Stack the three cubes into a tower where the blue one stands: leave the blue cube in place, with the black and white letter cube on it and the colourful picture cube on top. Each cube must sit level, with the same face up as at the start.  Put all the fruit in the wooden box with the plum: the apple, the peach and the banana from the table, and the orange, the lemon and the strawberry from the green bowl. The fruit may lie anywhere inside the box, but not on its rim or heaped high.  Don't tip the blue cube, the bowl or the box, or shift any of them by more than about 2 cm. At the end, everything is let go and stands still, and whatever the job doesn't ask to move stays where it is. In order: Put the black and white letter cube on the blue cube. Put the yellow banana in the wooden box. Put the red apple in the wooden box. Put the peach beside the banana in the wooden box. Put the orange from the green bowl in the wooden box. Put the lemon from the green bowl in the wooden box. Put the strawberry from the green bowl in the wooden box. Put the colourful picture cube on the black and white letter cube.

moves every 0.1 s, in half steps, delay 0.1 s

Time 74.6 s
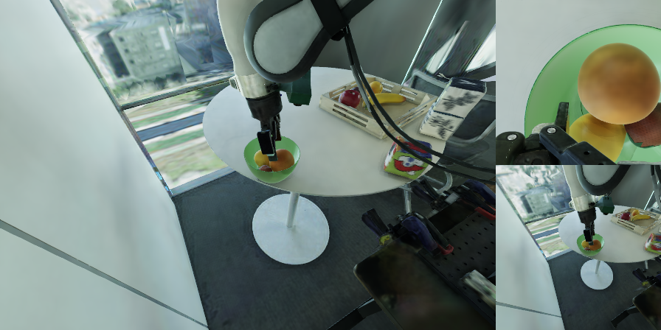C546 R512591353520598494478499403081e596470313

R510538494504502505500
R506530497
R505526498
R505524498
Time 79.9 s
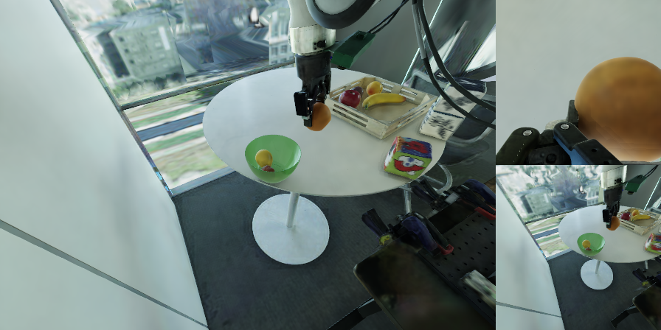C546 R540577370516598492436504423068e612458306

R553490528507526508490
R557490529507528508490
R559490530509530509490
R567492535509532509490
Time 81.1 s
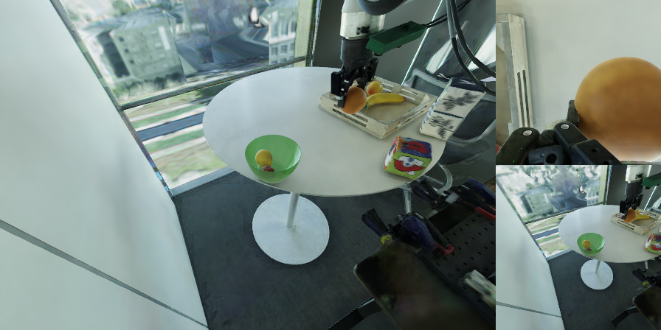C546 R570577388512599491412506453068e621456305

R572492543509536508490
R575490546509538508490
R566490542509536508490
R563490542509538508490
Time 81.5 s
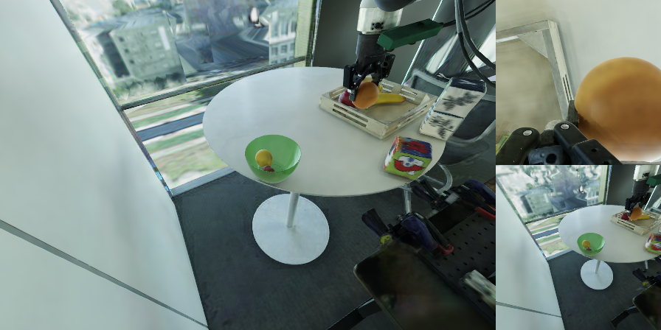C546 R582577396510599492405507469068e624455306

R563492542509540508490
R550492537509536508490
R553500541509538508490
R555508545509542508490
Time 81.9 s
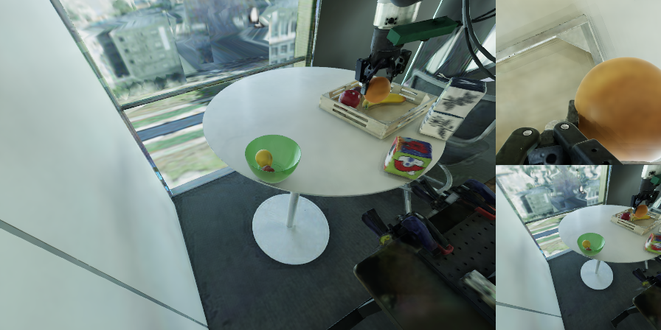C546 R593576402508599492401507486068e626455307

R541510537509534508490
R540526539509538508490
R538540539509542508490
R533556535509548508490
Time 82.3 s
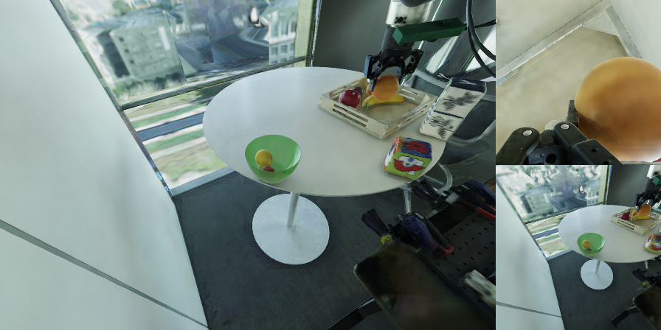C546 R601578407505600494400505504068e627456309

R528568532510550506490
R519570524510552506490
R508570518510552506490
R501562514510548506490
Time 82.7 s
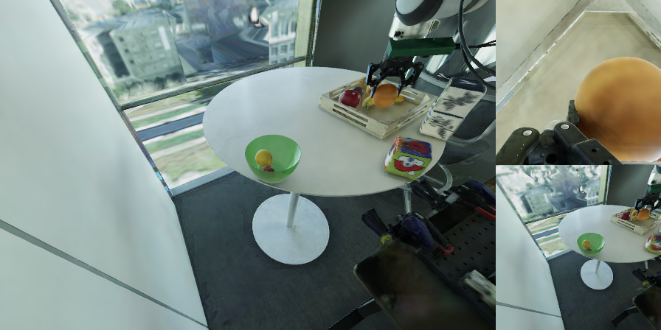C546 R607588411503600496404504528068e627459315

R499552511509540505490
R495536509507528504490
R495528509507518504490
R493522508507510504490
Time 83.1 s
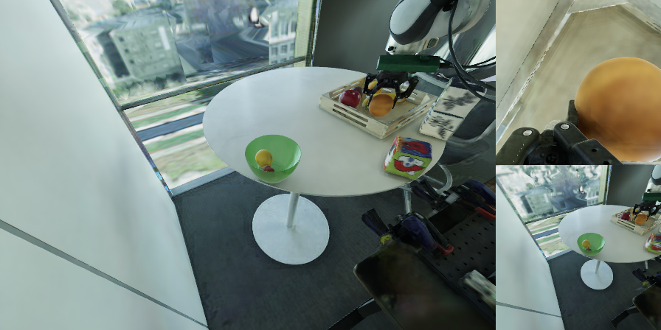C546 R608596411502600497410503544068e625461319

R494520506507508504490
R494512506507506504490
R494512506505506503490
R494512506505504503490
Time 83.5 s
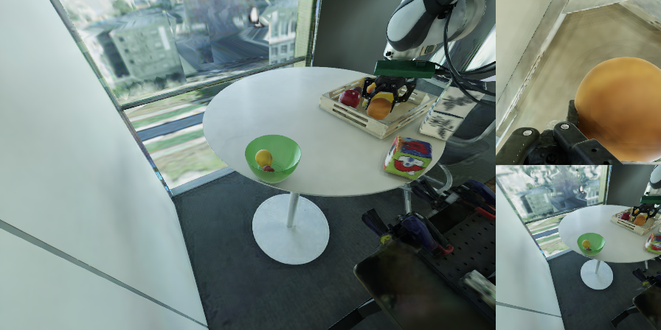C546 R608599411501600497411502546068e625462321

R494512506505504503490
R494514506507504504490
R493514508507504504490
R494508506507504504490
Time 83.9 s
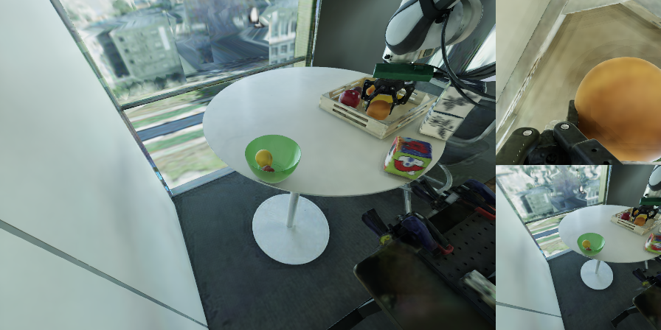C546 R608602411501600497411503546068e624463322

R493504505505504503490
R493500505505502503521
R493500505505502503521
R493500505505502503521
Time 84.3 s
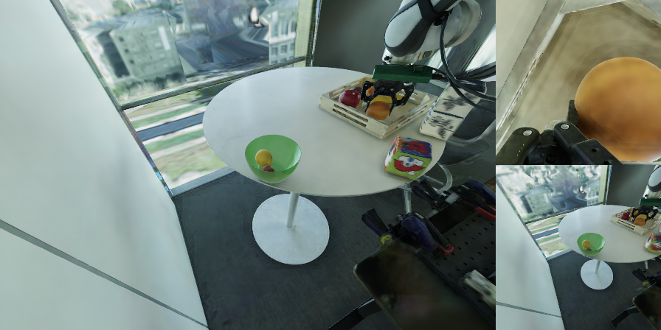C546 R608602411501600497411502546071e624463322

R493500505505502503514
R494500503505502503506
R496500500
hold
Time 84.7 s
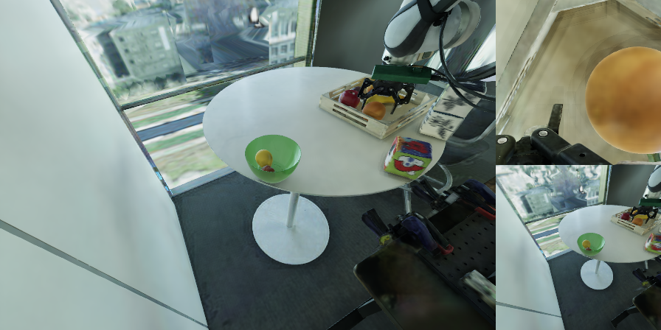C546 R607602412500600499412500547089e624463322

hold
R503498499
R503496499
R503496499
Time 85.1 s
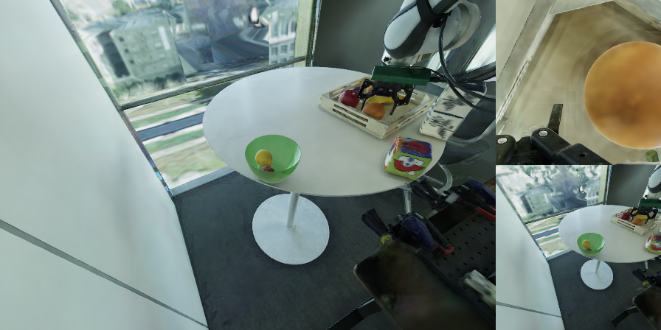C546 R607603412500600500412500547089e624463322

R501496498
hold
hold
hold
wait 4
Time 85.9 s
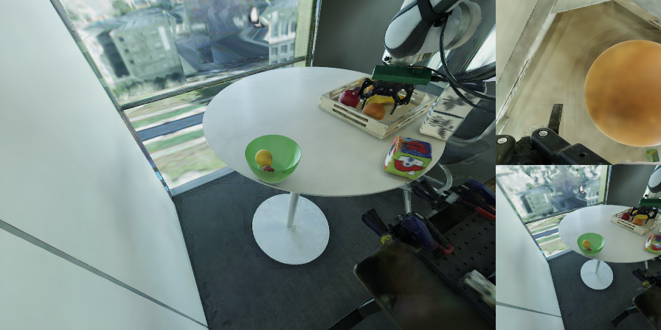C546 R607602412500600500412500547089e624463322

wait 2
R498474499
R497446498500498500500
R475414484503486502500
R452392466506474501500
